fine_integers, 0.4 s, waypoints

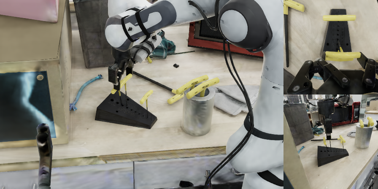R 458 333 142, 3 1 -100, -81 59 -1, 78. Camera -706 421 996, 78 -10 -61, -13 -99 0
45835,33339,14156,-14160,27705,4,7807

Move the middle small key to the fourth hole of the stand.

45899,33384,13665,-14180,27703,15,3845
